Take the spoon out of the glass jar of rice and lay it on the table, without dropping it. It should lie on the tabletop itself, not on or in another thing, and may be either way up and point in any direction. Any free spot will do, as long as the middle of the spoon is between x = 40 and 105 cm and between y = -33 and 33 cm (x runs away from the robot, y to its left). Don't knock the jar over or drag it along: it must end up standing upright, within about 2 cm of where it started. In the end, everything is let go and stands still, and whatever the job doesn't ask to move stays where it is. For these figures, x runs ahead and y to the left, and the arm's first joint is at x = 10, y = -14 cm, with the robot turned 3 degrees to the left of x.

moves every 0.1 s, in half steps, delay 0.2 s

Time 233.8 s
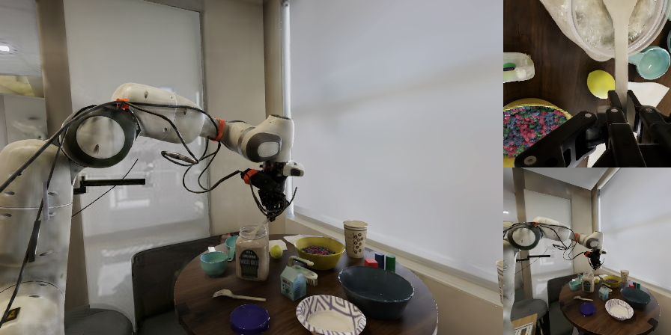C505 R516564468493595530437473573011e425498376

R519424503463516502490
R517426502463518502490
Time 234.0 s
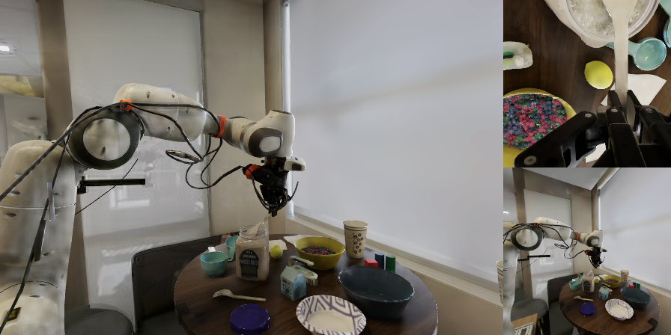C505 R518559470494596527438475574011e427499378

R520452502472514502490
R523474499480512501490
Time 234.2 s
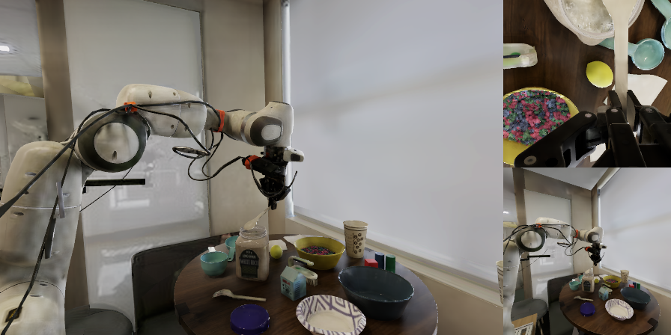C505 R517553470494598520440481577011e429501381

R524492494487508499490
R521498492489508501490
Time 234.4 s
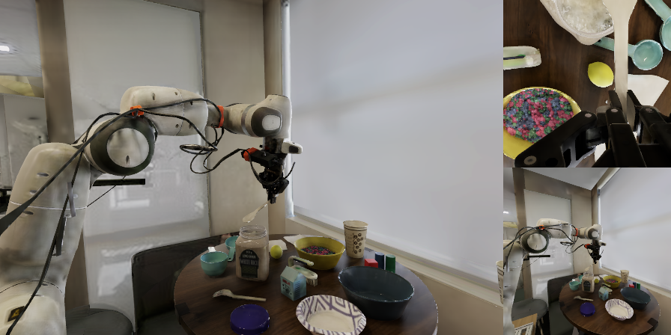C505 R517550471494598517441483579011e431502383

R516498488490506499490
R513496488490506499490
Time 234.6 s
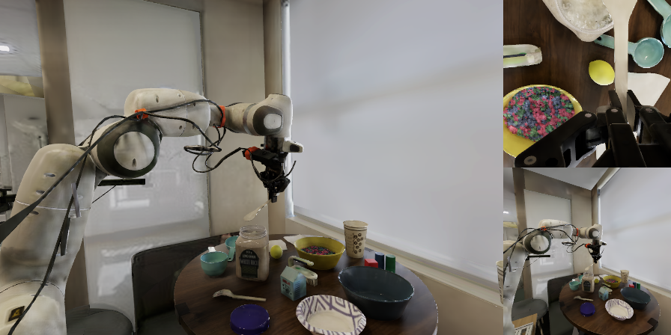C505 R518550472494599516441484579011e433503385

R511492491493506499490
R508492497496504499490
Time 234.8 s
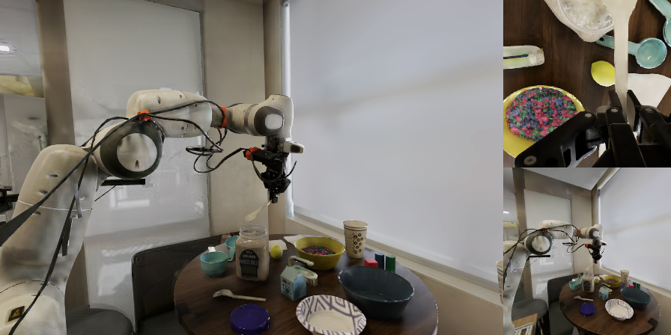C505 R519550471493599514442485580011e433504385

R504492498
R501496501
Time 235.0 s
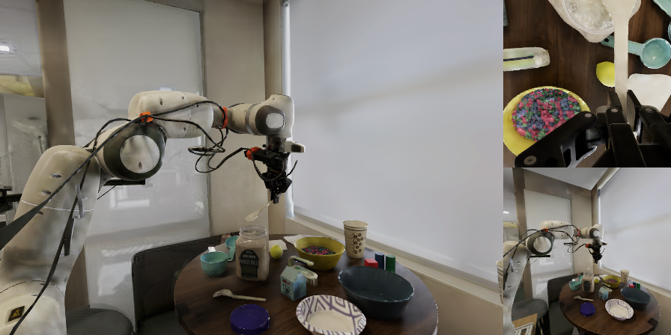C505 R520550470494599512444487582011e434505386

hold
hold
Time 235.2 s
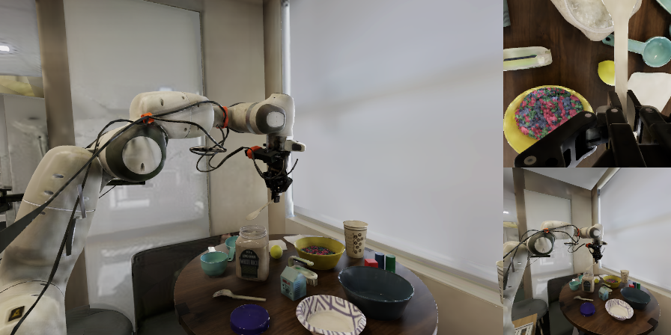C505 R520549470494599512444487582011e435505386

hold
hold
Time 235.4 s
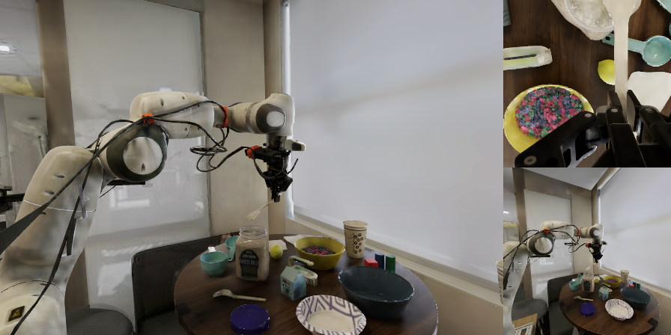C505 R520549470494599511444487582011e435505387

hold
hold
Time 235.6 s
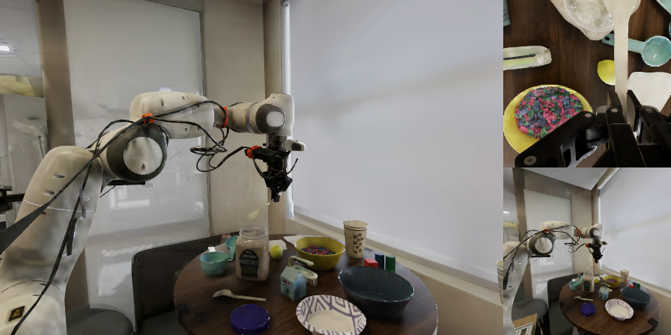C505 R520549470494599511444487582011e435505387

R486500480500510503490
R472502462498520506490
R445506433498536511490
R419510407497548516490
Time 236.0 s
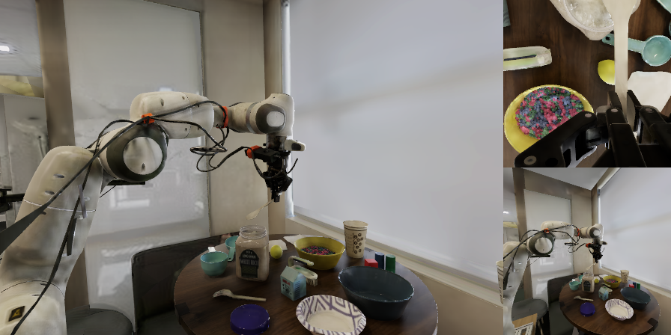C505 R520549470494599511446487583011e435505386

R400516390498558520490
R389524384500562521490
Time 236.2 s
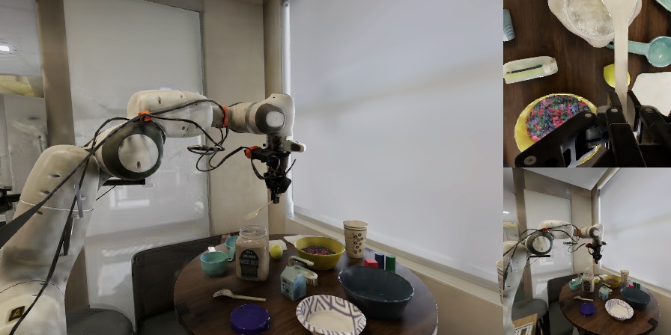C505 R518550464493599509456489589011e431502383

R385538385503564521490
R388550391504564520490
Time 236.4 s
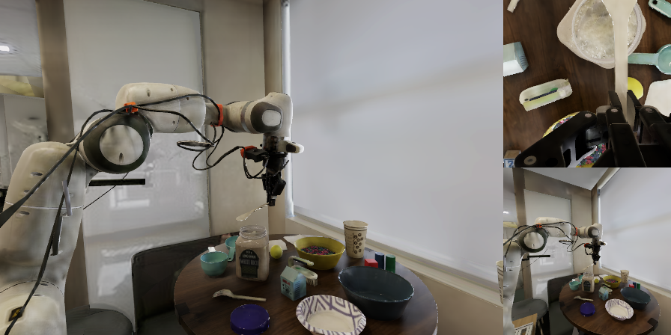C505 R514551458490599508467489594011e428500380

R390562395504566520490
R393570400505566518490
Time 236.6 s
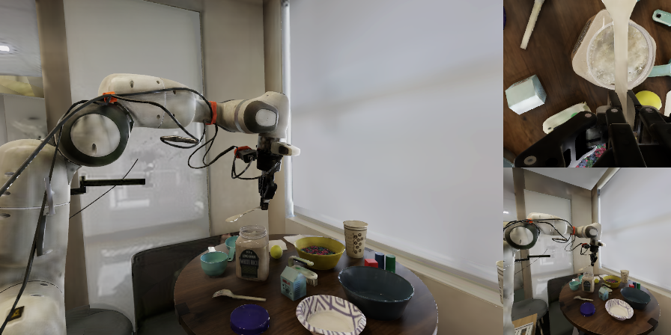C505 R507552450487599508483490598011e421496374

R396578406505566518490
R399584408505566518490
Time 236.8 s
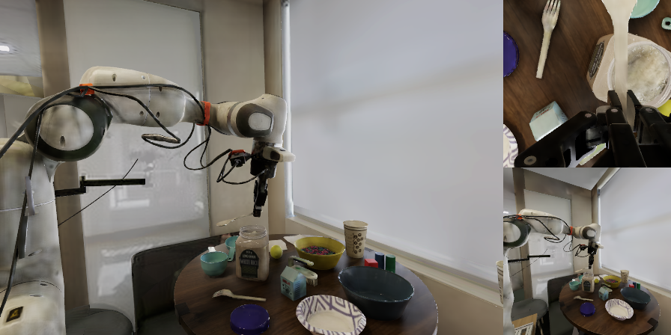C505 R500557440483598509503492600011e413493367

R403590414505568518490
R407594418505568518490
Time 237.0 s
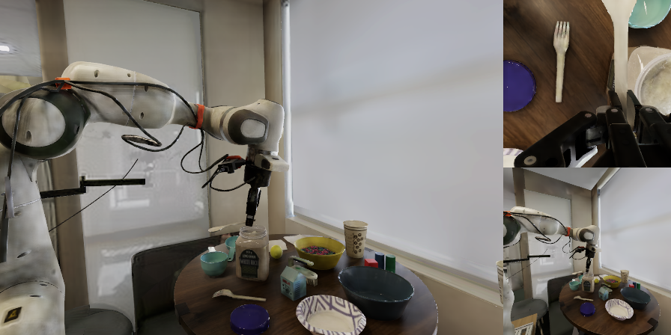C505 R496561435480598510515493599011e409493363

R412600425505568515490
R415604430505568515490
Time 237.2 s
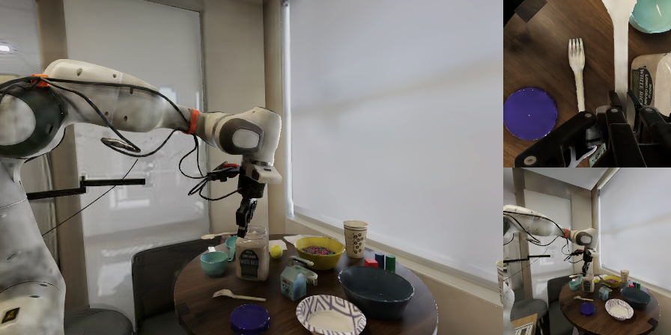C505 R489569427477596513535496594011e402492358

R421618435505560512490
R425628439505552510490
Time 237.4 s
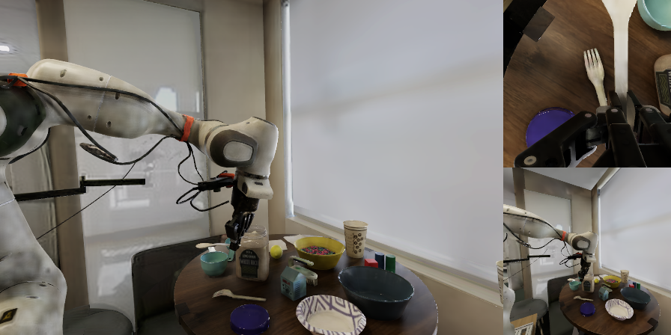C505 R485574422475596515546498589011e398492355

R438632453506536505490
R447630464506522502490
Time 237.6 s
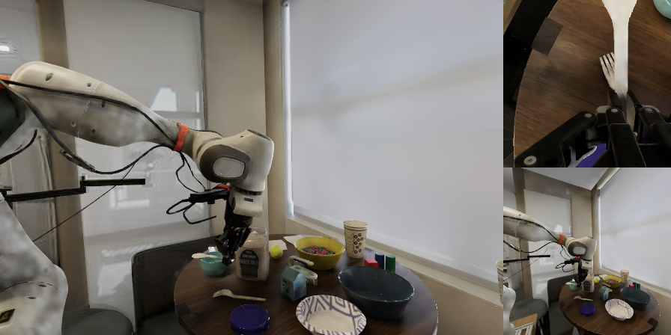C505 R481582417474595517558501581011e394492353

R462606480507514501490
R473584492508510499490
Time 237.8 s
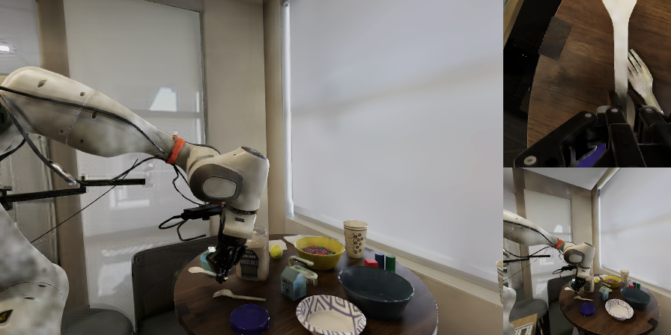C505 R477592413473595519564503577011e391493351

R484554500510506498490
R490536502508504497490
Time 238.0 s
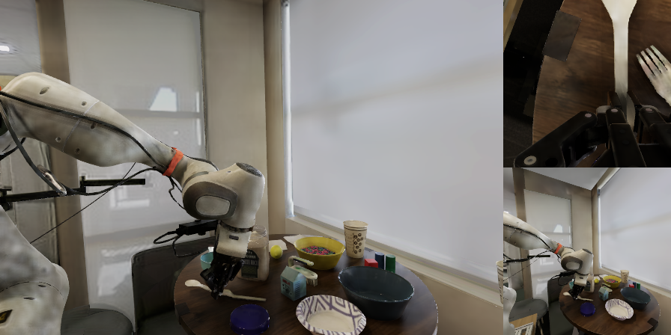C505 R475600411473594519566504575011e391493351

R495520503508502497490
R496512504510502498490
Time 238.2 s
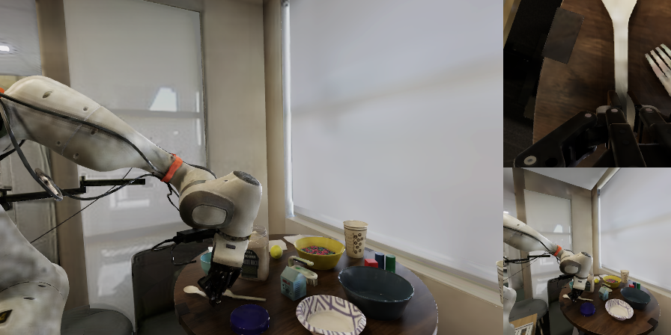C505 R474604411474594519567504574011e391493351

R496510504510500498490
R496510504508500499490
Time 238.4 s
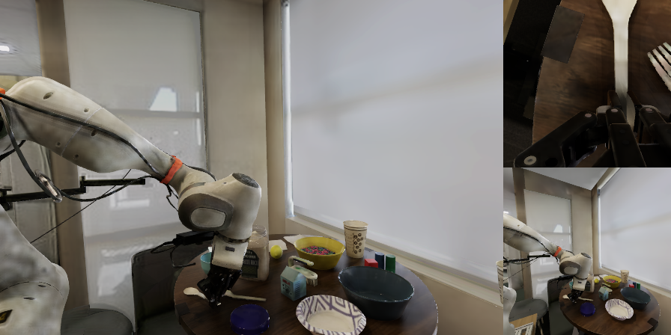C505 R474605411474595520568503574011e391493351

R496510504508500499490
R496510502507500498490
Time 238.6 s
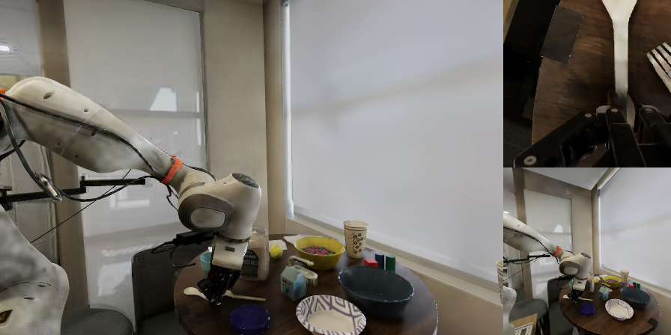C505 R474605411474594520568503574011e391493351

R497506500
R496504499
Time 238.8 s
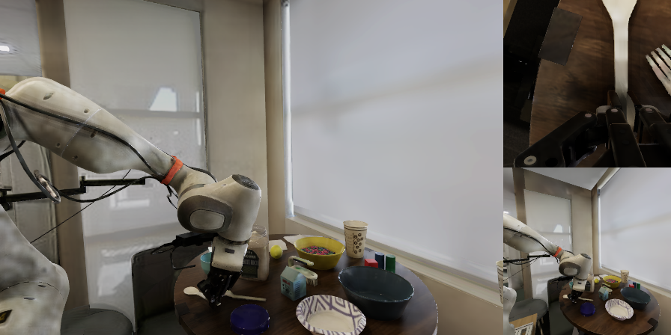C505 R473605411474594523568501574011e391493351

R496502499
hold
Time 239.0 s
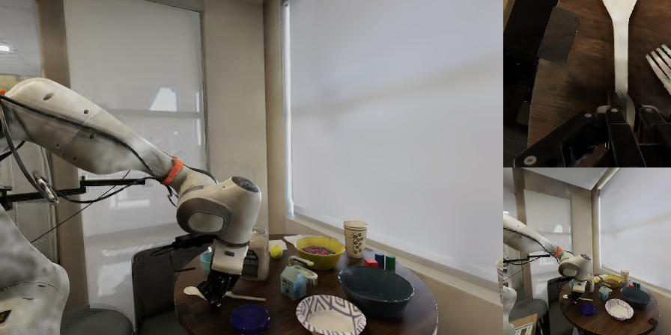C505 R473606411474594524568500574011e391493351

hold
hold
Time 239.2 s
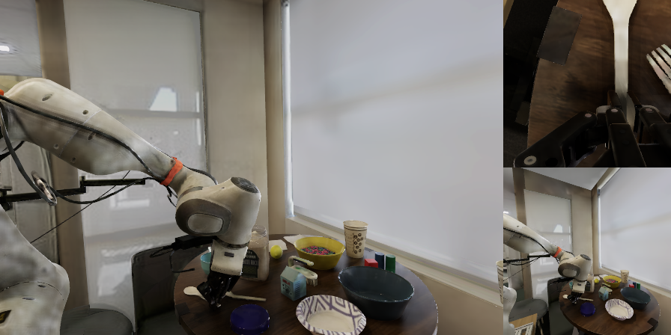C505 R473606411475594524568499573011e391493351

hold
hold
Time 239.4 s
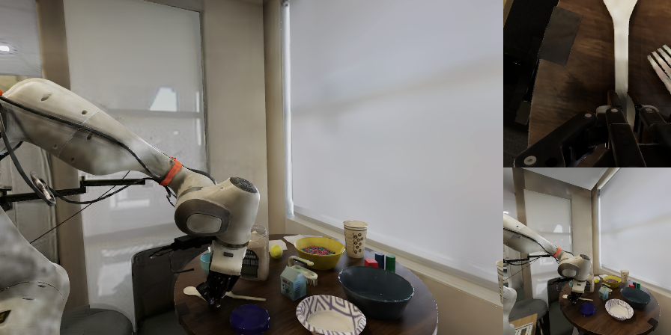C505 R473606411475594524568499574011e390493351

R501498499499502501526
R501496499499502501526
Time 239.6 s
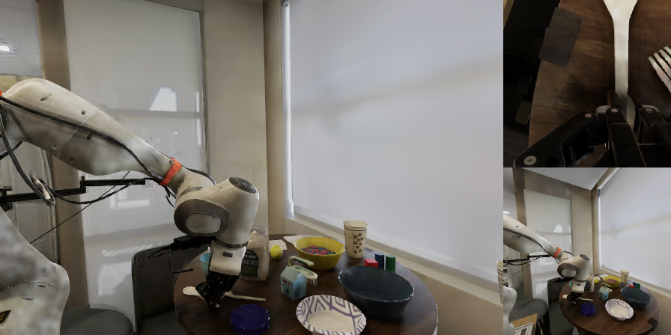C505 R473606411475594524568500574011e390493351

R501494499499502501525
R503492500499500501517
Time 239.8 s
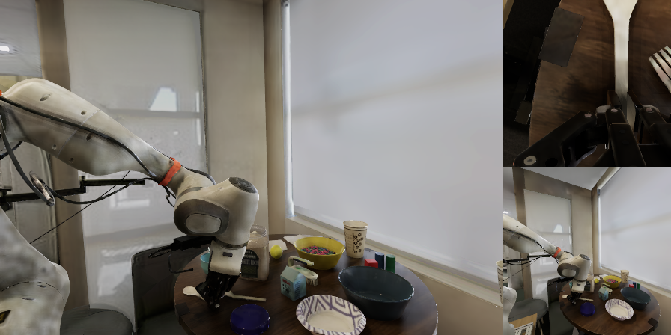C505 R473606411475594524568500574016e390493351

R503474500499500501508
R503454500
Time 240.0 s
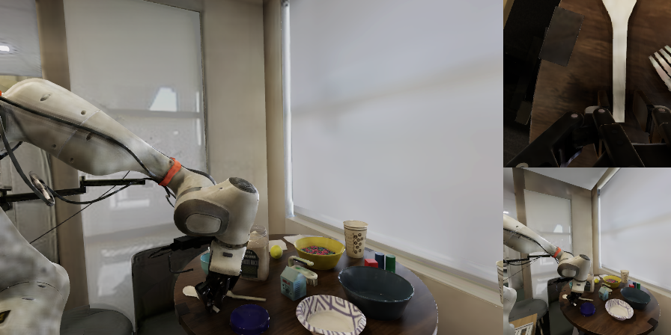C505 R473606411475594524568500574037e390493351

R505418497
R509390492
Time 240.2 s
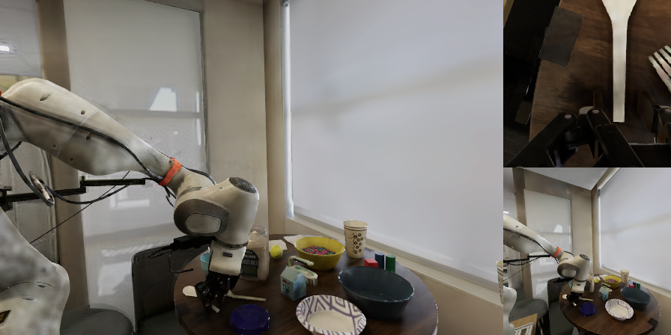C505 R473606411475594524568499574037e390493351

R512390489
R513404485
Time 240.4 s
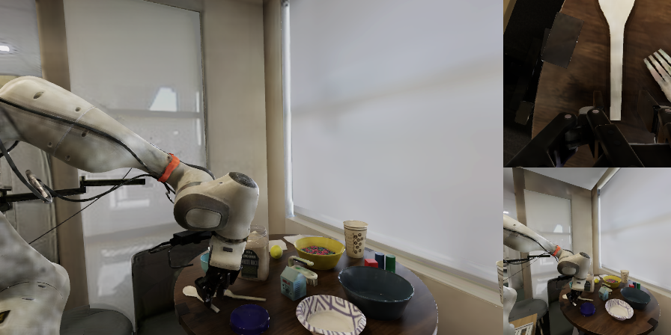C505 R473599412475593525567498574037e387493350

R509438484493502502500
R506466487493502502500
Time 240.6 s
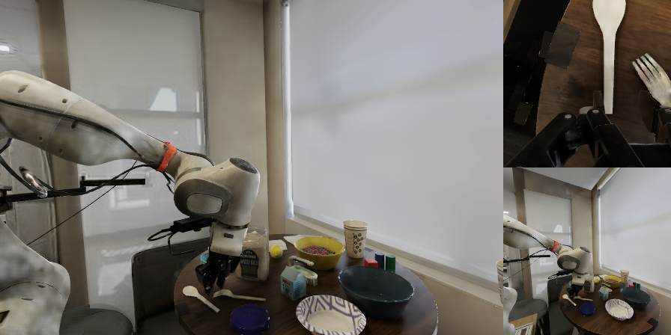C505 R474593411475593526567497574037e385494349

R505486488492502503500
R504492490492504503500
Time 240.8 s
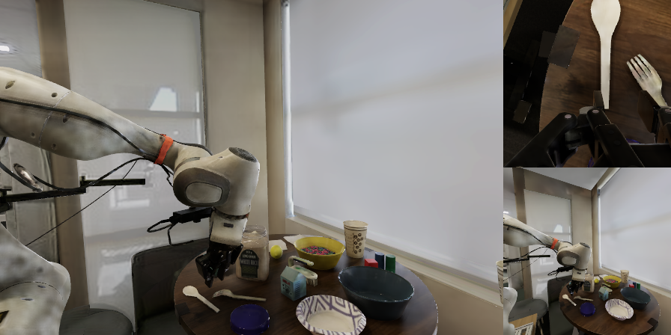C505 R474589411476593526567497574037e383494348

R504494490492504503500
R504492490492502503500
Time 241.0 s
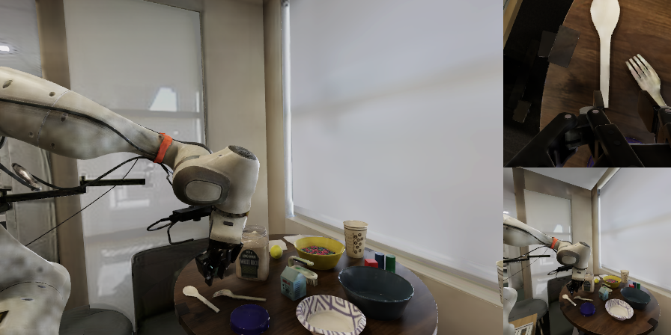C505 R474588411476593526567496574037e383494348

R504492493495502503500
R505494497
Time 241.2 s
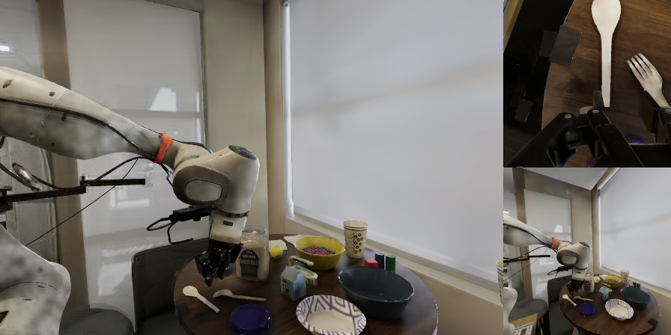C505 R474588410476594525567498574037e383494348

R506498500
R504502501
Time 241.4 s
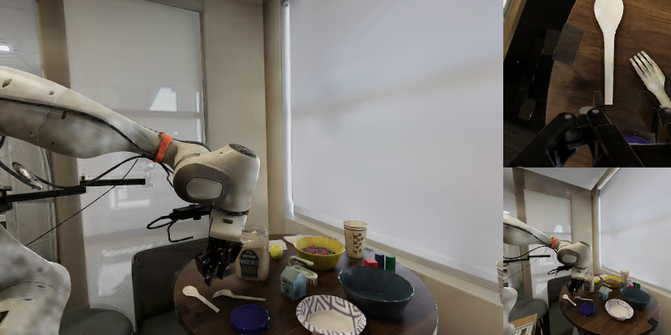C505 R474587410476594524568499573037e383494348

hold
hold
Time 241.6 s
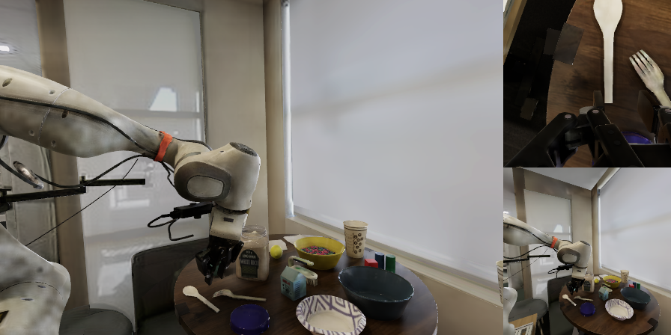C505 R475587410475594523568500573037e384494348

hold
hold
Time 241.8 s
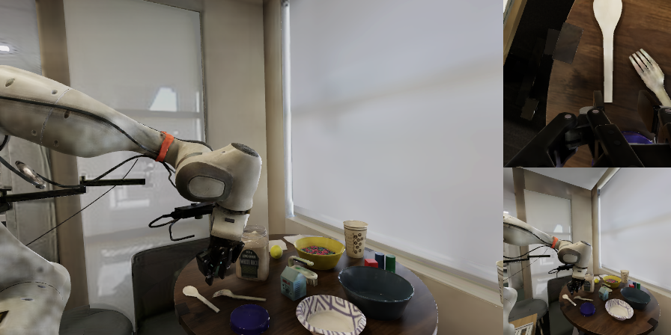C505 R475587409475594523568500573037e384494349

hold
hold
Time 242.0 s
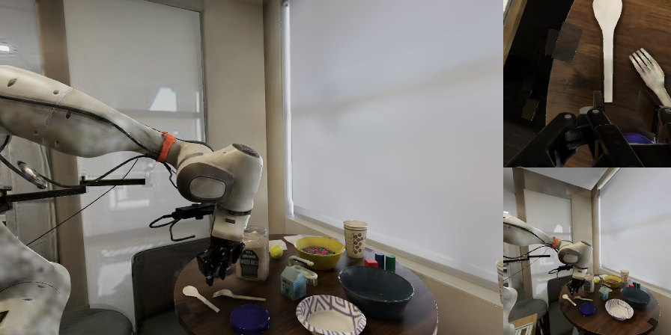C505 R475588409475594523568500573037e385494349

hold
hold
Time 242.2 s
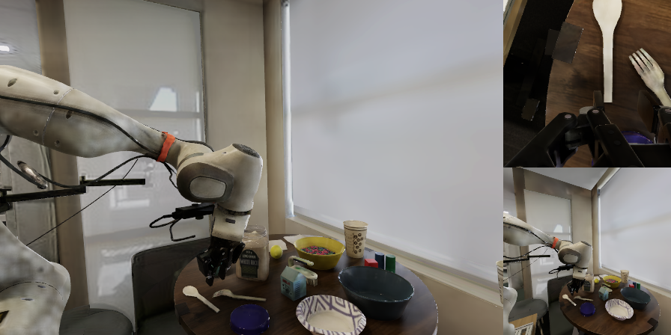C505 R475588410475594523568500573037e385494349

hold
hold
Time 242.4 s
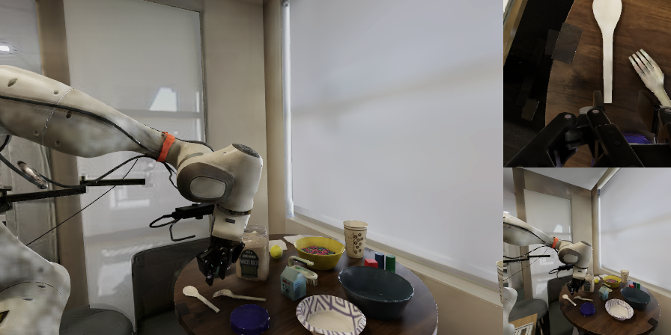C505 R475588410475594523568500573037e385494349

hold
hold
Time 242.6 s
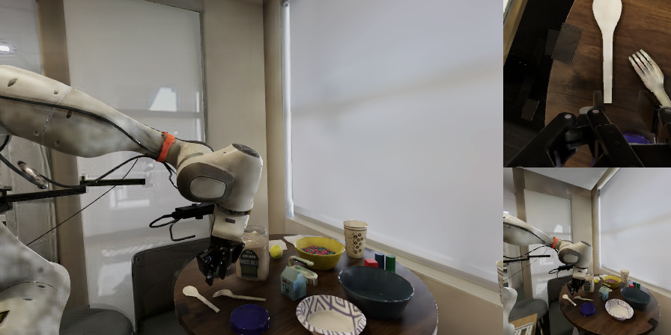C505 R475588410475594523568500573037e385494349

hold
hold
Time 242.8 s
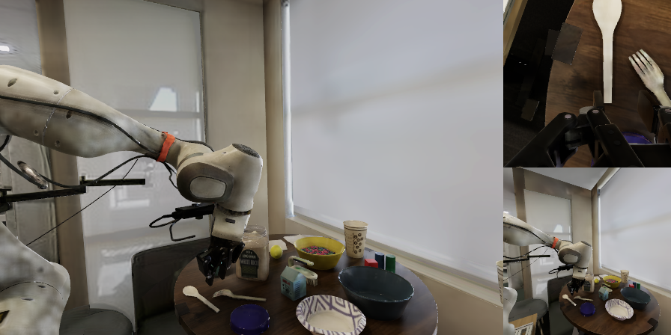C505 R475588410475594523568500573037e385494349

hold
hold
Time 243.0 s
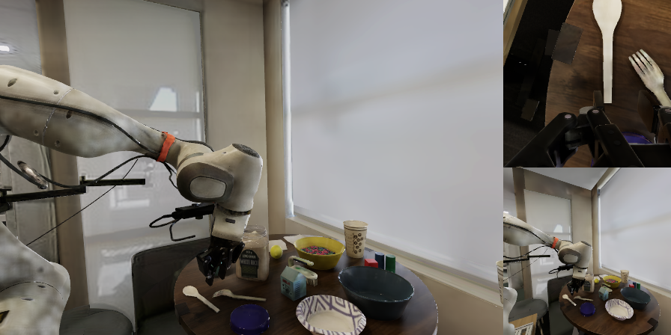C505 R475588410475594523568500573037e385494349

hold
hold
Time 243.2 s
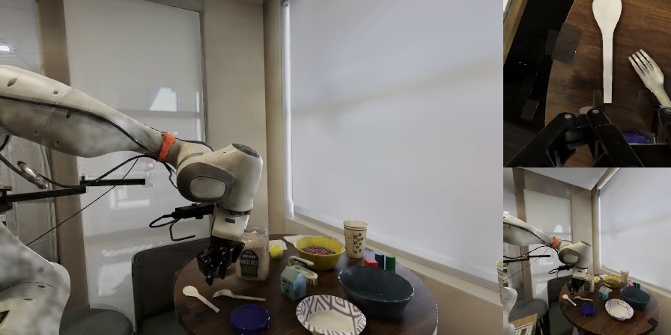C505 R475587410475594523568500573037e385494349

hold
hold
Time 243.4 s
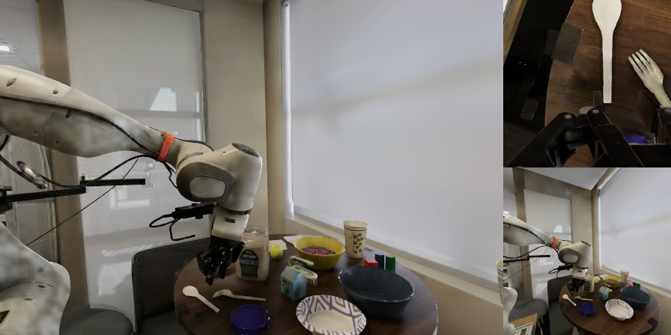C505 R475587410475594523568500573037e385494349

done
